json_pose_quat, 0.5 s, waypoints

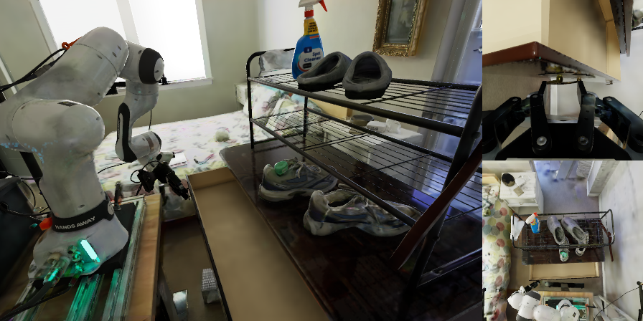R 221 313 -92, 52 -73 -44, 3 -49 87, 45. Camera 280 -556 444, 20 88 -44, 96 -26 -9
{"arm": {"position": [0.221, 0.313, -0.092], "rotation": [0.480, 0.834, 0.148, 0.226], "gripper": 0.045}}

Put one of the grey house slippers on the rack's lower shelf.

{"arm": {"position": [0.209, 0.335, -0.046], "rotation": [0.470, 0.840, 0.148, 0.226], "gripper": 0.044}}
